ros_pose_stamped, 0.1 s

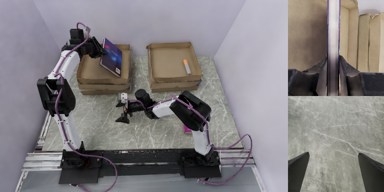R 240 134 69, -5 96 -26, 100 6 0, 87. L 567 218 215, 73 -41 -54, 2 -78 62, 18. Camera -122 7 858, 51 -3 -86, -2 -100 2
right_pose: {position: {x: 0.2404, y: 0.1344, z: 0.0690}, orientation: {x: -0.545, y: -0.577, z: -0.419, w: 0.441}}
right_gripper: {position: 0.0868}
left_pose: {position: {x: 0.5673, y: 0.2176, z: 0.2146}, orientation: {x: 0.867, y: 0.139, z: 0.375, w: 0.298}}
left_gripper: {position: 0.0176}

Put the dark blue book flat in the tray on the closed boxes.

right_pose: {position: {x: 0.2404, y: 0.1344, z: 0.0689}, orientation: {x: -0.545, y: -0.577, z: -0.419, w: 0.441}}
right_gripper: {position: 0.0872}
left_pose: {position: {x: 0.5653, y: 0.2139, z: 0.2217}, orientation: {x: 0.864, y: 0.133, z: 0.375, w: 0.309}}
left_gripper: {position: 0.0000}
